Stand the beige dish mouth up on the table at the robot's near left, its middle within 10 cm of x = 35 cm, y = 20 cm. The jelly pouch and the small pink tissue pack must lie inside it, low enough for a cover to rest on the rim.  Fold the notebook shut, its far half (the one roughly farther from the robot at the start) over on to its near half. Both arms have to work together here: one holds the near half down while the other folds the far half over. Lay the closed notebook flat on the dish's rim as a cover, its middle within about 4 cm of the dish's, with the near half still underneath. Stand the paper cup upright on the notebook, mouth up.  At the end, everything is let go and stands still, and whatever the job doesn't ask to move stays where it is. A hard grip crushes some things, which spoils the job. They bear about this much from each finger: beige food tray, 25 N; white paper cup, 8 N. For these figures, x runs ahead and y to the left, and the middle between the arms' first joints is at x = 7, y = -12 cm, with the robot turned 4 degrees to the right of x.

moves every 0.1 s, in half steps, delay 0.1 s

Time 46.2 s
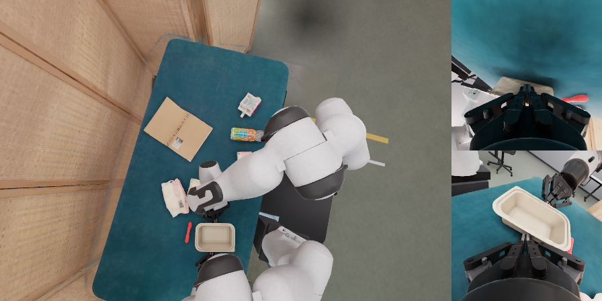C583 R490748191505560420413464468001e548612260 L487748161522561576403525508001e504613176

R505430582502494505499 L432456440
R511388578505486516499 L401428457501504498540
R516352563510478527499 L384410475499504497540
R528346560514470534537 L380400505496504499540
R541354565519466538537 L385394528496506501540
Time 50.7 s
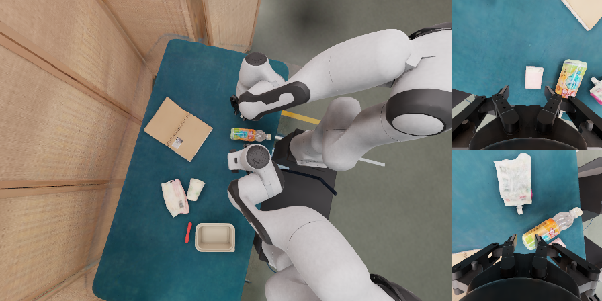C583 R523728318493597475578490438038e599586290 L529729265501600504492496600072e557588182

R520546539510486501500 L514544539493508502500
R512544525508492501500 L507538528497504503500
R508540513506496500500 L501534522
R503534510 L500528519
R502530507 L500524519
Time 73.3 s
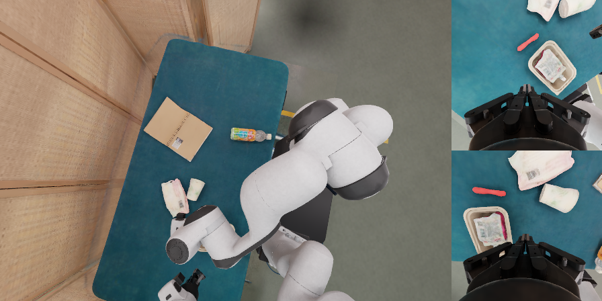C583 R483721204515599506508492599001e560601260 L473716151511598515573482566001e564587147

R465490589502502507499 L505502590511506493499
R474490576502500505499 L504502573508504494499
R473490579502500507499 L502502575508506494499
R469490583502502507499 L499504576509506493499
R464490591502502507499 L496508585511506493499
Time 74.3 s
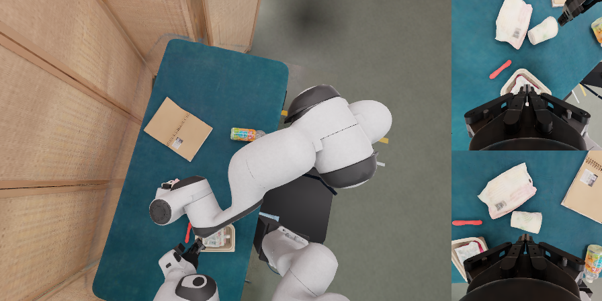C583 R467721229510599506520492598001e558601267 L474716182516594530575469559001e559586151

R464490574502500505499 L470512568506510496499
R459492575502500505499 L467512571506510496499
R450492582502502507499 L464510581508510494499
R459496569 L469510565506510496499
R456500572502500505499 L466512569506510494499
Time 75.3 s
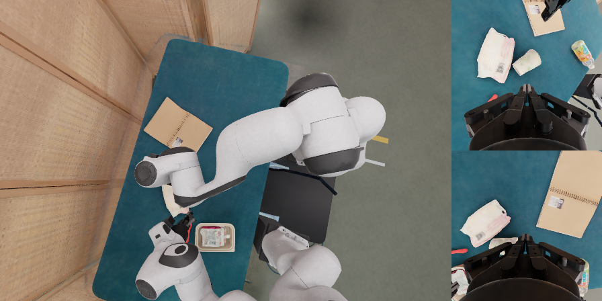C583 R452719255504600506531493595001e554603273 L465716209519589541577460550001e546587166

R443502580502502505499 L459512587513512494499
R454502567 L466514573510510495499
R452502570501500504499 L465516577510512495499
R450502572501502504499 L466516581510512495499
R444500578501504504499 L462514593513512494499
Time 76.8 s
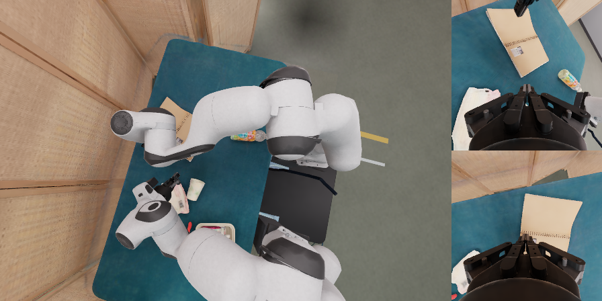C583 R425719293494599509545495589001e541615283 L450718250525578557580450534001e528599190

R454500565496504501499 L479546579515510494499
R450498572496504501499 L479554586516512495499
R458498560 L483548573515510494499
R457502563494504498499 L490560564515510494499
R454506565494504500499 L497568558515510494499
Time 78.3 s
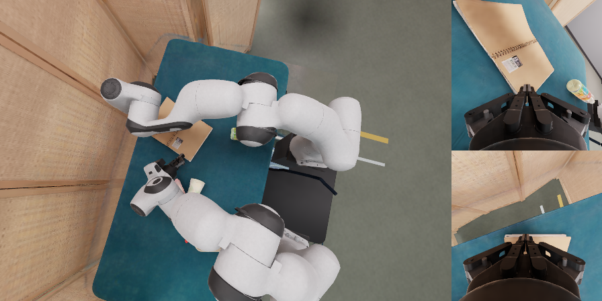C583 R405731323489599509556499583001e527643295 L451741272531569565580444521001e514617204

R497526503 L497532520
R495520502 L496526518
R492516504 L495520515
R494514504 L493514514
R494514504 L494512513
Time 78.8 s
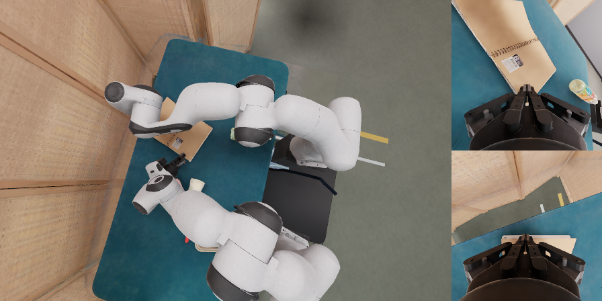C583 R405737323490599509556498583001e526646295 L451744274531569565580444521001e513618205

R494516504 L496512511
R494516504 L497510508
R494512504 L499508504
R494506504 L499502502
R494500504
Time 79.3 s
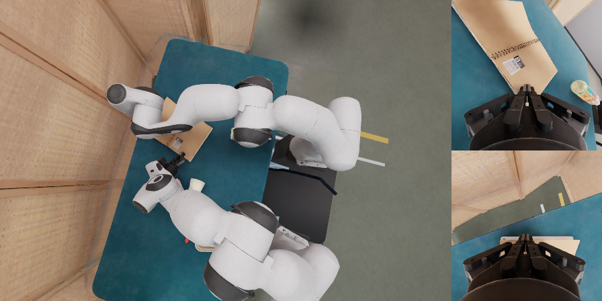C583 R405740323490599509556498583001e526648296 L451746275532568566580444519001e512620205

R494496504 L502494501
R497496503 L503494499
R499498504 L504496499
L504496499
L504496499
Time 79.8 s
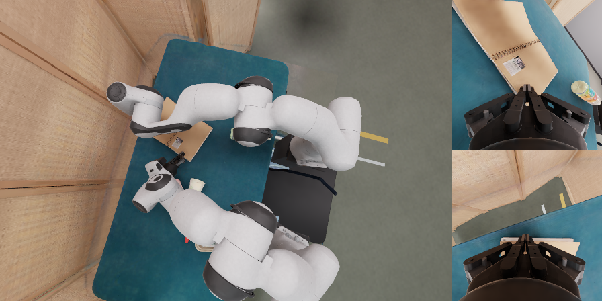C583 R404740324489599508555499583001e525649296 L450746275531568566581444519001e511621205

R501502496 L504496499
R500502494 L504496499
R499500496 L504496499
L504496499
L505496498
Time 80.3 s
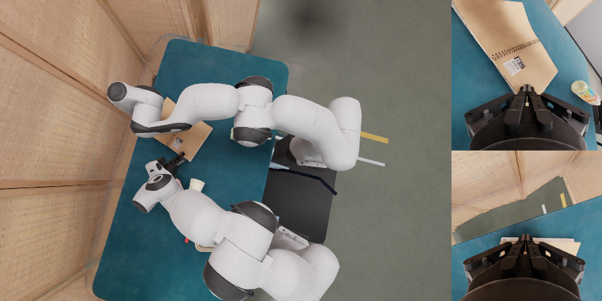C583 R404740323489599507555500584001e525649296 L450746275531568566581444519001e512621205

L503496497
L503496497
L505498498
L505498498
L505498498
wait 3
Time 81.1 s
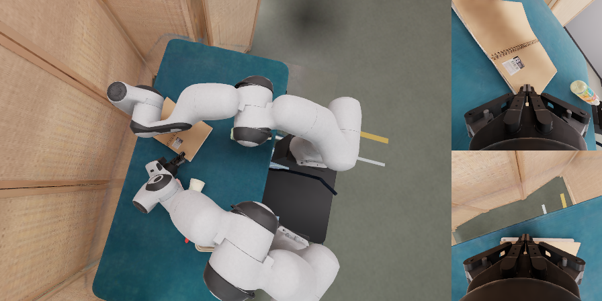C583 R404740324489599507555500584001e526649296 L451746275532568566580444519001e512620205

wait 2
L499506502
L499512504498498499499
L499514504
L497518503
L495518502
L495520502
R502518501 L494522504
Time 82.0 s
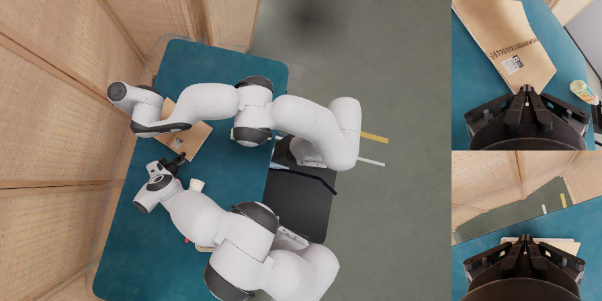C583 R404740323489599507555500584001e525649296 L452746275532568566580443519001e512620205

R500532500 L492522504
R500542500 L492522506
R497536501 L490522505
R493532502 L490522505
R490524503 L490524505
R489520502 L489524507
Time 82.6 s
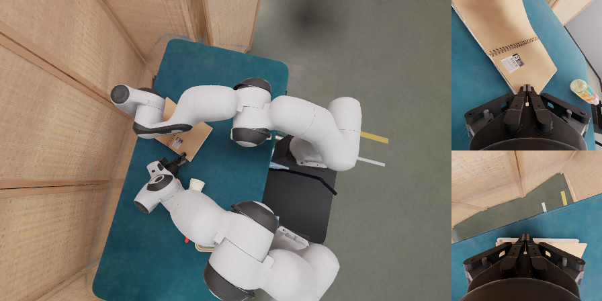C583 R406747323491599507555499584001e525652296 L452747275532568566580443519001e512621205

R489520502 L489526507
R490516503 L487524506
R490512503 L487528506
R491510501 L485532506
R491506501 L485532507
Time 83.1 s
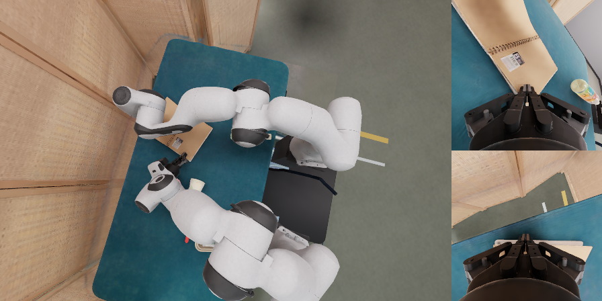C583 R405750323491599507555499584001e524655297 L453748275533568566579442520001e511621206

R491504501 L483528507
R491502501 L483526507
R493502502 L483526507
R493502502 L483526507
R493502502 L483526507
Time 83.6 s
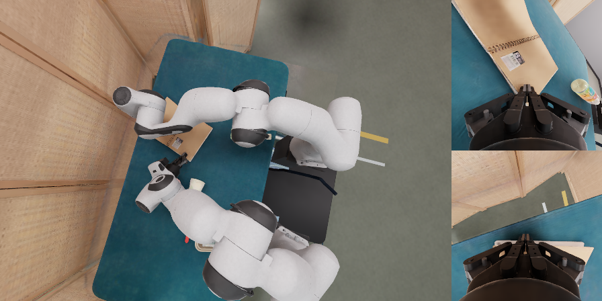C583 R405750323490599507555500584001e524656297 L453749275533568566579442520001e511621206

R495502502 L483526507
L483526507
L483526507
L483526507
L483526507
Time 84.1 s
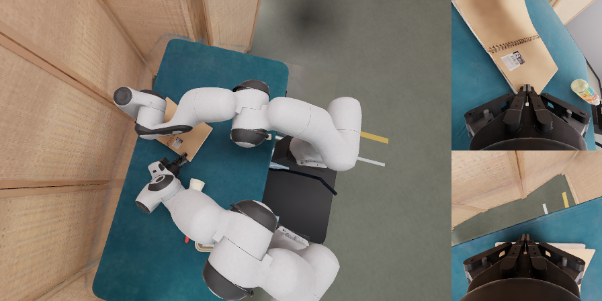C583 R404750324489599507555500584001e524656297 L453749275533568566579442520001e511621206

L483526507
R508500496499500497499 L483526507
R511502493 L483526507
R513502494 L483526507
R518502491 L483526507
R523504489498500495499 L483526507
R523502489 L483526507
R525498488 L483526507
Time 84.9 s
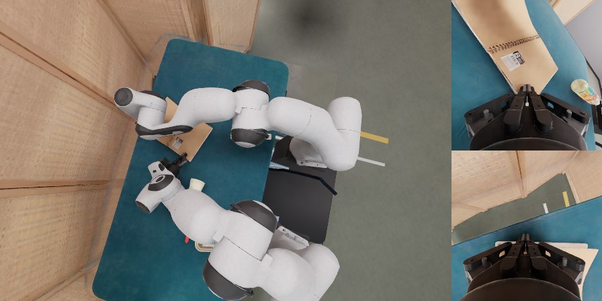C583 R405752323489599506555501584001e524656297 L453749275533568566579442520001e511621206

R527494488 L483526507
R527490490 L483526507
R526488492 L483526507
R526488492 L483526507
R524490491500502494499 L483526507
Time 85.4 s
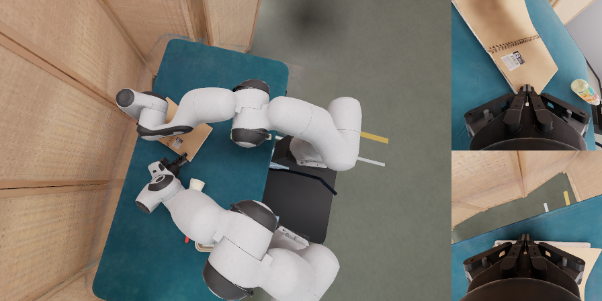C583 R405752322489599506554501584001e524655297 L453749275533568566579442520001e511621206

R524490491500502494499 L483526507
R524492491500500494499 L483526507
R524494491500500494499 L483526507
R524500491500500494499 L483526507
R524508491498500493499 L483526507
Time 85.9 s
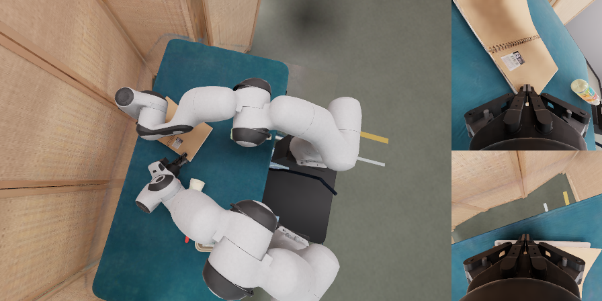C583 R406750322488599506555501584001e525652296 L453749275533568566579442520001e511621206

R520516490498500493499 L483526507
R520522490498500493499 L483526507
R518526491498500493499 L483526507
R518526491498500493499 L483526507
R518526491498500493499 L483526507
R518518489496500492499 L483526507
R521512488497500490499 L483526507
R521498488495500490499 L483526507
R522486486494500487499 L483526507
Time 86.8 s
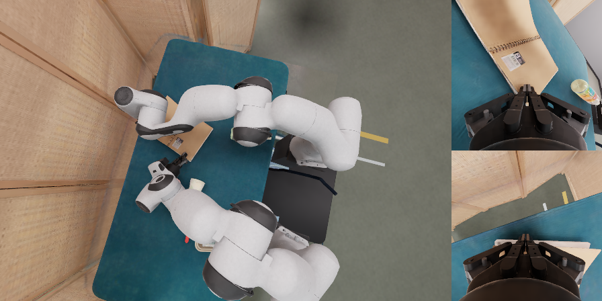C583 R406748322489599506555501584001e525649296 L453749275533568566579442520001e511621206

R525464483493500485499 L483526507
R527448482493500485499 L483526507
R536434474493500489499 L483526507
R542428470494500492499 L481526506
R541446472496500494499 L481526506
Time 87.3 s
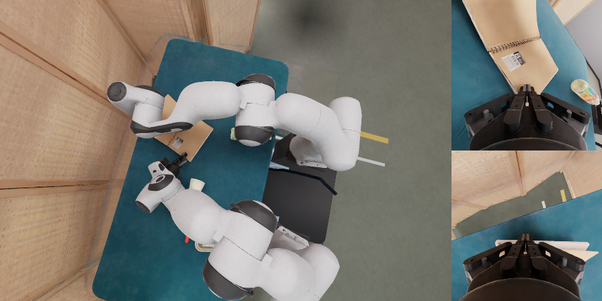C583 R408738321492600505555500584001e527644296 L453749275533568566579442520001e511621206

R551448469499500497499 L481526506
R560448468502500501499 L481526506
R554460472 L481526506
R564462467505500504499 L481526506
R570464463505500504499 L481526506
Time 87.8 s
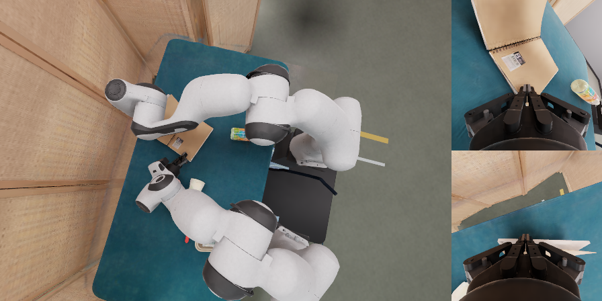C583 R414725316491599505554501584001e533628294 L453749275533568566579442520001e511621206

R564474469505502504499 L481526506
R572478463504502506499 L481526506
R579482460506502506499 L481526506
R569492467506502506499 L481526506
R576498463506502506499 L481526506
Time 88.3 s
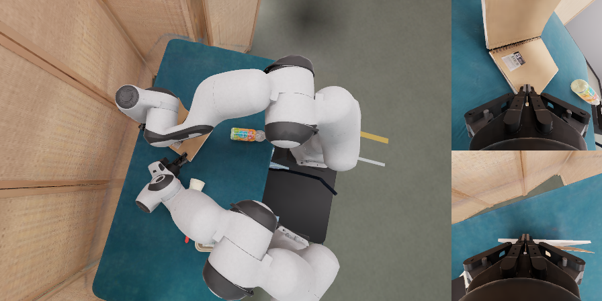C583 R424717309486599508554501584001e543613290 L453749275533568566579442520001e511621206

R581506460506502506499 L481526506
R567512470504502506499 L481526506
R572520468504502506499 L481526506
R575528467506502506499 L481526506
R561530477506502506499 L481526506
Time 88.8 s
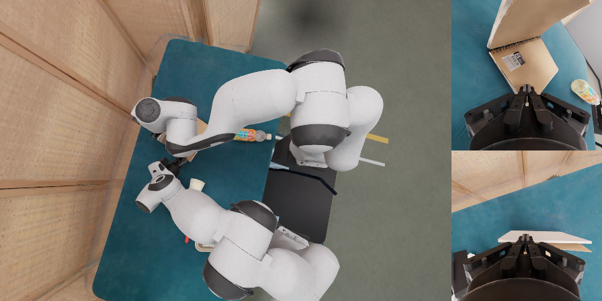C583 R437714300482598511554501584001e554602286 L453749275533568566579442520001e511621206

R564540473506502506499 L481526506
R564548475506504508499 L481526506
R549546485506504508499 L481526506
R544550490506504508499 L481526506
R535552495506504508499 L481526506
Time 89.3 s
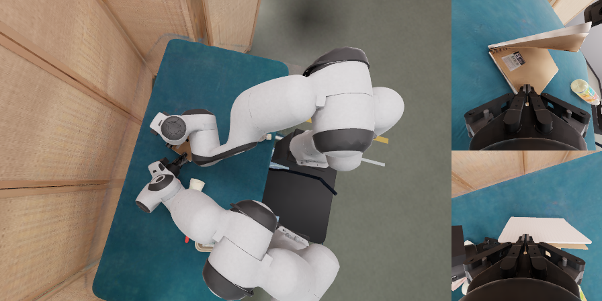C583 R451718291479597514554500584001e562597282 L453749275533568566579442520001e511621206

R528546499506504508499 L481518506
R525538502504504508499 L484510505
R518516502504504506499 L484500503
R513494498502504505499 L486490504
R507466515502502507499 L487482502
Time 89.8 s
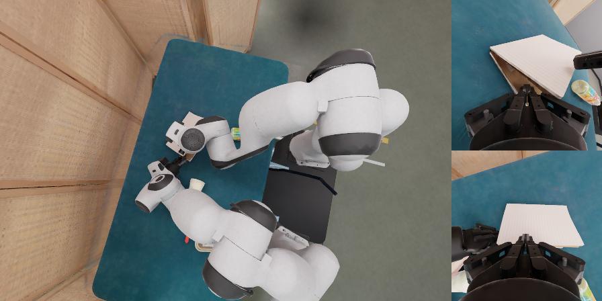C583 R461726286477596516554499584001e565595281 L452749275532568566579443520001e511622206

R503448533502502507499 L489474502
R503452560496502505499 L479474482
R503464577490500503499 L469474462
R503492588483500500540 L460466444494496500540
R499514589477498500540 L456458432487494495540
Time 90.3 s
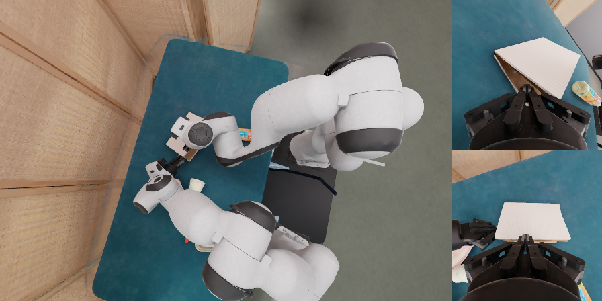C583 R466720290476596513554502584003e572592282 L449747274531568567580444521002e511621205

R493532582474496502540 L472444452476488490540
R488542578473496504540 L489434477467482484540
R483550574473496504540 L507442511461476484540
R477556572473496504540 L517460536457472485540
R473562571472494503540 L520484547453470488540
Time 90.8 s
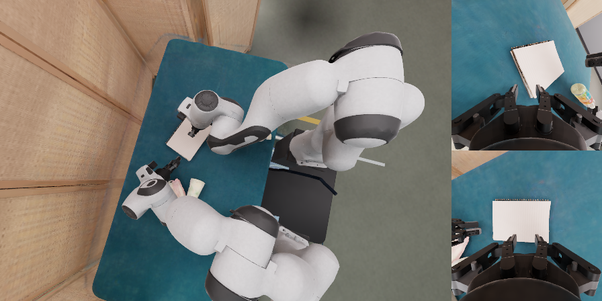C583 R472725303478598497554514583043e572592287 L444741268529575559574443537042e513618204

R468566567472494503537 L520502547453468490539
R461572557470494502528 L513512543452466492531
R458578547468496500519 L504516537453464494522
R453562532474496502511 L494514523465474496513
R450560523476498502500 L489520519470476500505
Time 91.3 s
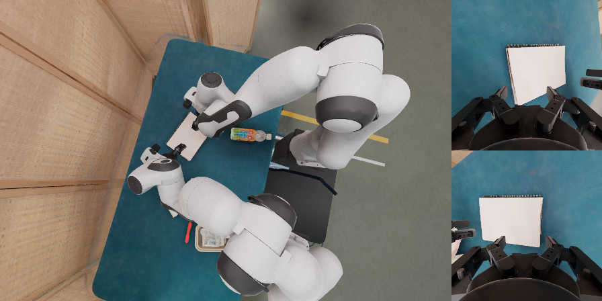C583 R475735312480596483552526581084e566596295 L449741278525587543560451563082e521617211

R449554514478498503500 L487524513474480502500
R450552510478498503500 L486526510474480502500
R451544513480498504500 L488522511478484501500
R452540515484498505500 L487520508484490503500
R454536516485500506500 L484520503489494502500
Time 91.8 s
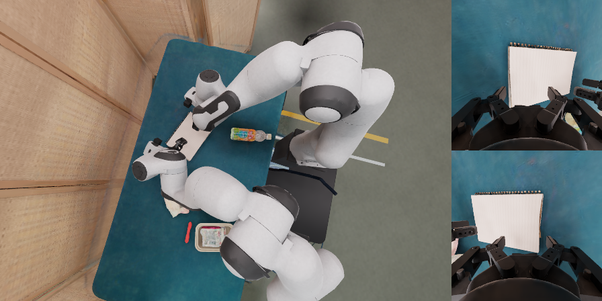C583 R475743312482595474552531580085e561600301 L450745282523591535552458575085e523620216

R456534517487500506500 L484520497490496503500
R457532515489500507500 L483520494492496504500
R457532515490500505500 L485518495494498504500
R456530517492500506500 L486514497494498504500
R456530517492502506500 L487512500495498502500
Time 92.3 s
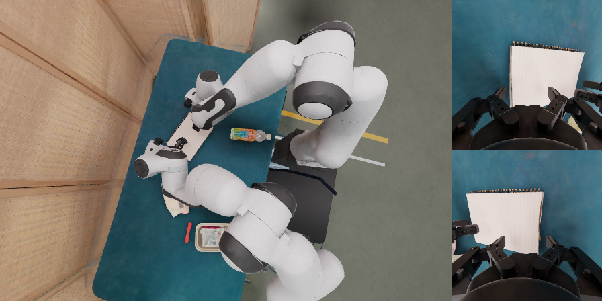C583 R475747312482594472551533579085e558603304 L450749282522592533551460576085e522623218

R456524517491502507500 L487506502
R457520519493502508500 L487502502
R457516519493502508500 L489500502
R457516521495502507500 L489498502
R457514519495502507500 L489496501
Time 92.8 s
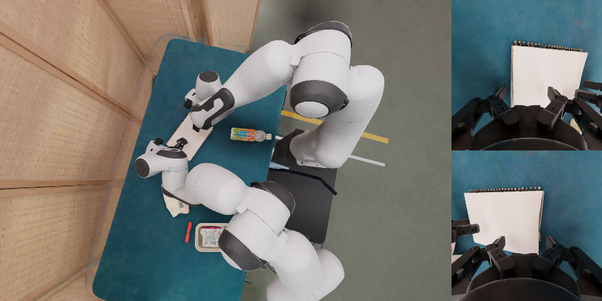C583 R474748312483594471551534579085e557604305 L450750282522592532551461577085e522624218

R457516519495502507500 L489498501
R460514518495502507500 L492498497
R467512516496500505500 L495500496
R475506512 L497502497
R484500505
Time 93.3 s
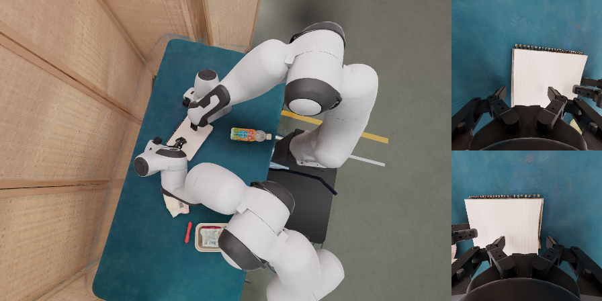C583 R471750314480593469551537578085e555607307 L448750282521592531550462578085e522624218

R492494499
R499492496
R504492495
R508494496
R507494498
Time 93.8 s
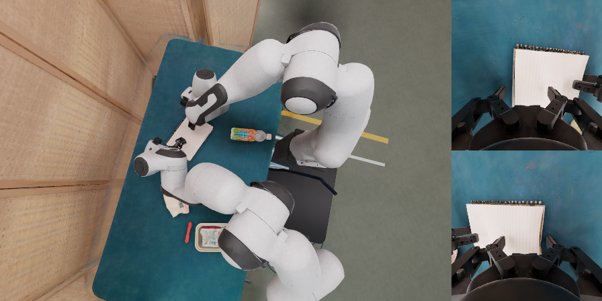C583 R468751314479593469550538578085e554608308 L448750282521593531550462578085e522624218

R507494498
R506494500
R506494500
R506494500
R508496501
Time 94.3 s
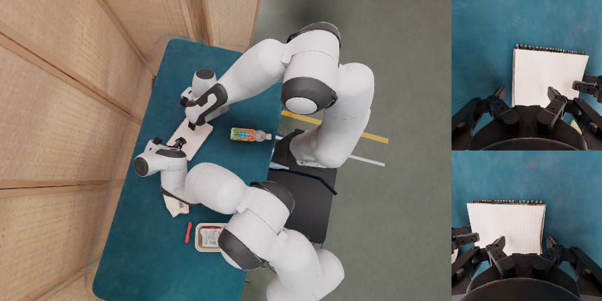C583 R468751314479593468550538578085e554608308 L448750282521593531550462578085e522624218

R508498501
R506500500
R504500501
hold
hold
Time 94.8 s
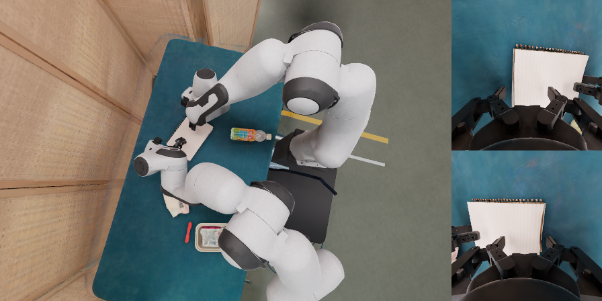C583 R469750314480593468550538578085e554607307 L448750282521593531551462578085e522624218

hold
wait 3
R498502499500502500461 L501500498500500500461
R498502499500502500461 L501500498500500500461
R500502500500502500465 L501500498500500500464
R498502499500502500474 L501500498500500500473
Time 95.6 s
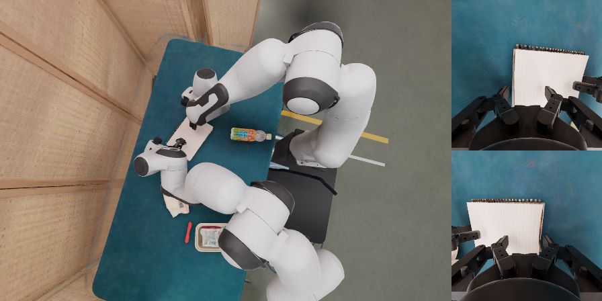C583 R469750314480593469550537578067e554607307 L448750282521593531551462578068e522624218

R494500494500506500483 L501498509500504500482
R489500483500510500492 L503498522502508501491
R479492468500508500500 L515490537503510499500
R474484459 L522482546503508499500
R476470460 L522468546505506498500
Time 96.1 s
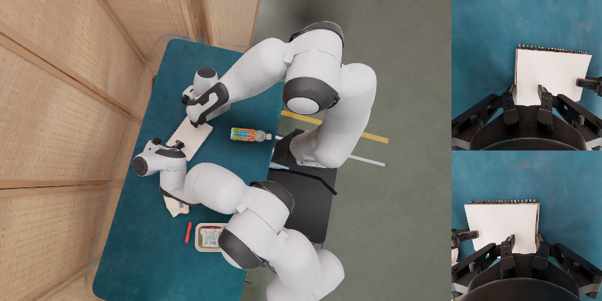C583 R470750315479593469554537576046e555607307 L447750281520594529553465577046e522624218

R478456461 L524456546506504496500
R480448461 L527446545506502496500
R482444460 L531436545506502494500
R487456459 L534442543507502492500
R489470458 L539454541508502490500
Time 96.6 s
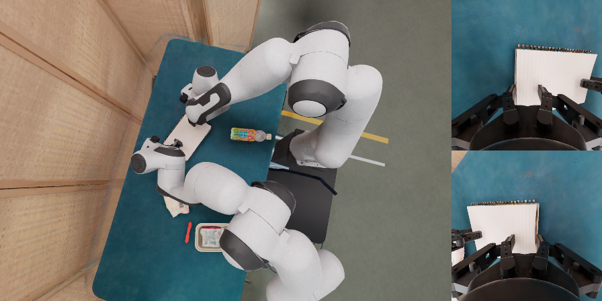C583 R468744316477593471556537575046e557604305 L444746281518595528555467577046e522623218

R492484457496494499500 L541464540508502490500
R492492457496494499500 L542472538506502489500
R490496456497494497500 L545474537506502489500
R487494457496494499500 L543474536506502489500
R487494457496494499500 L543474536506502489500
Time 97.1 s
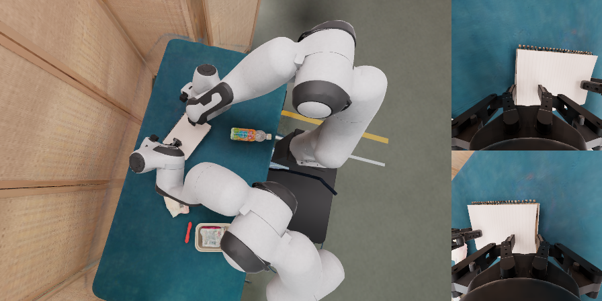C583 R468742316477593472556537575046e559603304 L444744282517595528555468577046e523622218

R487494457496494499500 L543474536508500490500
R487484457496494499500 L543466536508500490500
R485474459496494499500 L543456536508502490500
R485454459496494499500 L543436536508502490500
R487438459496494499500 L543420536508502488500
R483422445 L540404524506502487500
R481414432497496497500 L536394512506504487500
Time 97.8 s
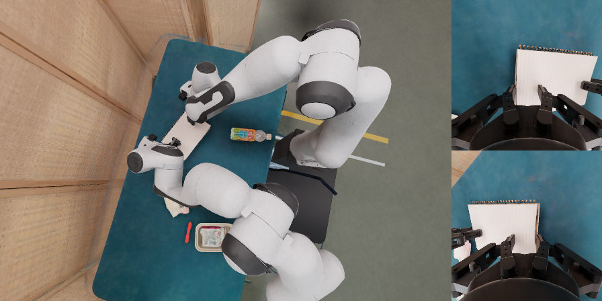C583 R468738316476593471556537574046e561601303 L443740282517595528555468577046e524620217

R484418406499500497500 L536400489506508487500
R487428385499502497500 L538410469508510488500
R493444385 L545426469508510488500
R498454377499502497500 L550438458508512488500
R501460375499504497500 L556444456510514489500
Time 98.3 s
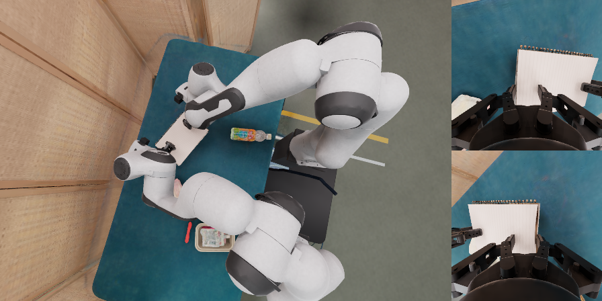C583 R466726306476593471558538572046e567595296 L440728273518595526557469576046e525614211

R498466383 L557450463510514489500
R499468381500506500500 L561450458511516487500
R498468379501506503500 L562450454511516487500
R494472388502506505500 L562454460511516487500
R496472384502506505500 L564456456512516489500
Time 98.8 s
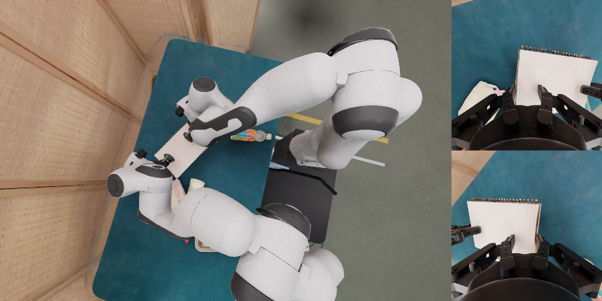C583 R469721290478593471562536569046e572592289 L440723259519595524560469574046e526608205

R496472382502508507500 L567458453512516489500
R495472391500508506500 L567460460512516489500
R497472387500508506500 L568462456510516489500
R496472382500510506500 L569462452511516487500
R493474392499508508500 L569466458511516487500
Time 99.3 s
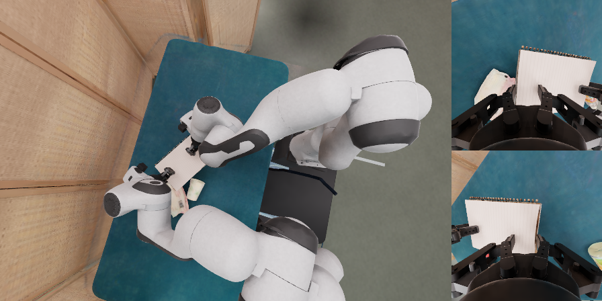C583 R473719274477594473566535566046e577590284 L442720246521595523564469570046e528602198

R494474388501508509500 L571466453511516487500
R497474385501510509500 L572468451512516489500
R494474394501508509500 L572470457512516489500
R497474391501508509500 L575472454512516489500
R498474389501508509500 L576472452510516489500
